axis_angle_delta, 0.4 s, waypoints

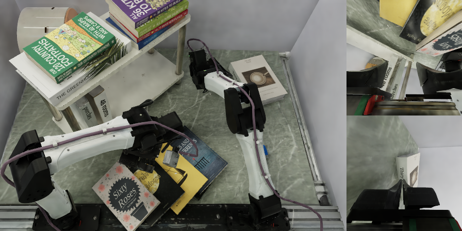R 569 -265 45, 62 -65 -44, 9 -50 86, 0. L 198 101 158, 32 9 -94, -91 29 -28, 84. Camera -180 6 957, 52 -4 -86, -1 -100 4

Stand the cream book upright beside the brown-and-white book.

right position: -0.4 -0.8 -1.6; rotation: -0.67 0.50 -0.55 3.9
left position: -0.2 0.1 0.2; rotation: -0.95 -0.18 0.27 1.9; gripper: 8.5
